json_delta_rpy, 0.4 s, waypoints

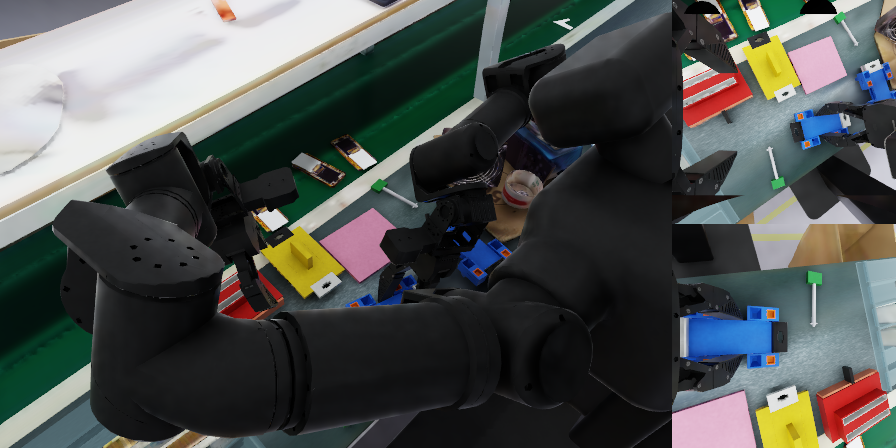R 230 80 29, 10 37 -92, 97 -26 0, 54. L 365 250 148, -12 -23 -97, -87 50 -1, 108. Camera -56 497 862, 47 -44 -77, -69 -73 0

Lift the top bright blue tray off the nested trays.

{"right": {"rotation": {"roll": -0.1, "pitch": 0.1, "yaw": -0.1}, "grip": 0.41}, "left": {"position": {"x": -0.1, "y": 0.2, "z": -0.1}}}
